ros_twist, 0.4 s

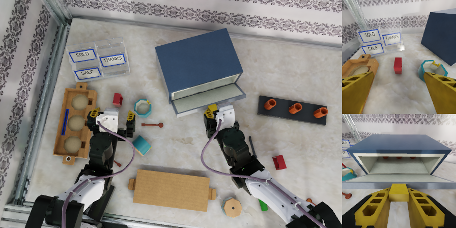R 427 -26 97, 84 37 -39, 40 -92 -1, 26. L 384 298 78, 93 7 -37, 5 -100 -7, 93. Camera 188 83 946, 24 3 -97, 13 -99 0

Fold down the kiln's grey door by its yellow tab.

right_twist: {linear: {x: -0.003, y: -0.001, z: 0.031}, angular: {x: -0.05, y: 0.11, z: -0.01}}
right_gripper: {position: 0.023}
left_twist: {linear: {x: 0.000, y: 0.000, z: 0.000}, angular: {x: 0.00, y: 0.00, z: 0.00}}
left_gripper: {position: 0.093}
